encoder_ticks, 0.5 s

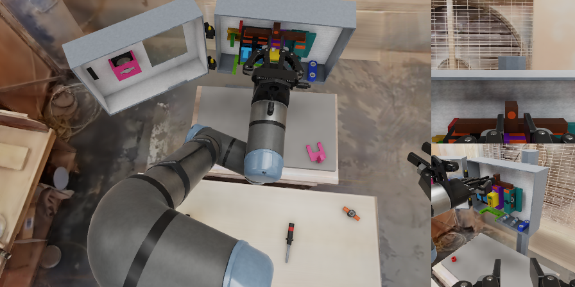R joints -80 -74 -146 13 113 -11, 448 -280 1215, 74 53 -41, 58 -82 0, 34. L joints -112 -133 -98 51 106 -1, 717 -15 1191, 100 -10 1, -10 -100 1, 25. Camera 247 80 1769, 35 5 -94, 5 -100 -3
1137,1209,391,2191,3332,1919,34,778,540,934,2629,3254,2039,25

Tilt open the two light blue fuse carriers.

1137,1209,391,2191,3332,1919,34,824,752,781,2298,3193,1993,31
